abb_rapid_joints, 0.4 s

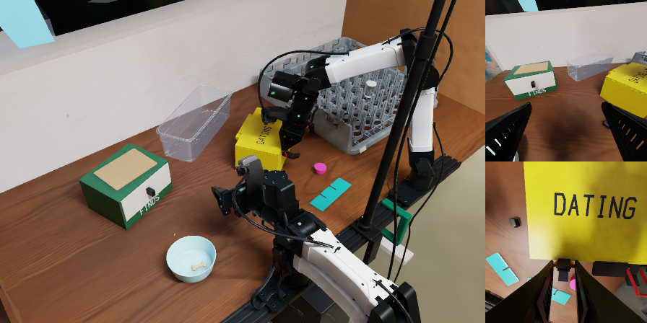R joints 40 104 80 -52 0 4, 307 -9 112, 19 14 -97, 56 -83 -1, 27. L joints -3 1 0 -9 -1 1, 242 245 159, 99 -1 -16, -2 -100 -6, 96. Camera -356 698 881, 58 -48 -66, -63 -77 0
T_ROB_R: MoveAbsJ [39.8,103.9,79.9,-51.8,0.3,3.8], vmax, fine, tool0;
T_ROB_R: g_MoveTo 27.1;
T_ROB_L: MoveAbsJ [-3.0,1.4,0.1,-9.0,-1.3,1.3], vmax, fine, tool0;
T_ROB_L: g_MoveTo 96.5;

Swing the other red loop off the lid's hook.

T_ROB_R: MoveAbsJ [41.4,79.6,46.0,-17.9,3.3,3.7], vmax, fine, tool0;
T_ROB_R: g_MoveTo 25.0;
